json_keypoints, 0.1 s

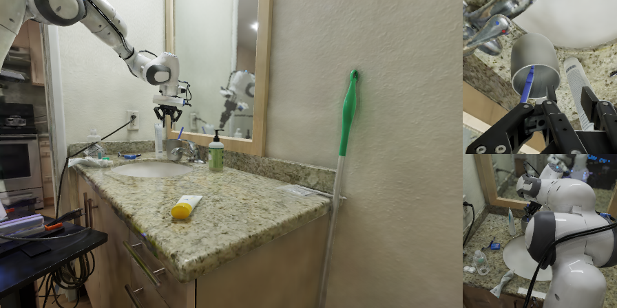R 711 -86 187, 29 28 -91, -51 85 10, 34. Camera -269 -847 228, 91 38 -15, 39 -92 3
{"arm": {"points": [675.9, -119.9, 296.3, 724.6, -108.9, 183.9, 697.2, -63.0, 189.3]}}

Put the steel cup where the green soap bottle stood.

{"arm": {"points": [689.2, -121.6, 295.0, 737.5, -106.4, 183.0, 709.2, -61.9, 189.4]}}
